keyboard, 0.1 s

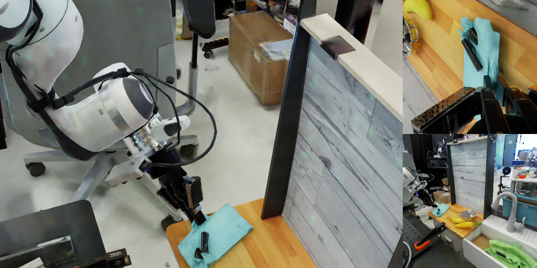R -9 847 725, 51 72 -47, -55 69 47, 9. Camera 886, 0 65 76, 100 0 0

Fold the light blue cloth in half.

> x9
